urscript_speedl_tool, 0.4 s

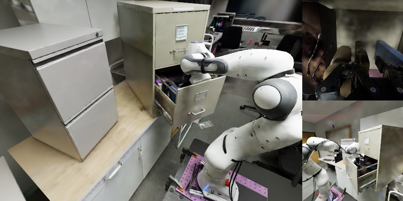R 234 563 823, -3 100 4, -89 -1 -46, 44. Camera 839, 0 60 80, 100 0 0

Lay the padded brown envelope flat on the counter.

speedl(in_tool([0.000, -0.001, 0.002, -0.01, 0.00, 0.00]), a=5)
rq_move(254)
